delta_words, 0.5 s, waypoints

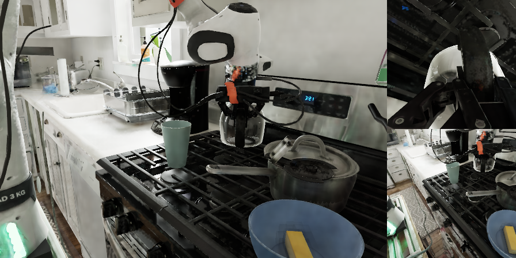R 146 225 831, 10 90 41, -98 1 21, 30. Camera 379, 0 28 96, 100 0 0

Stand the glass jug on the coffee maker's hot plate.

R left 171 up 6 away 103 cw 18 tipleft 1 close 30
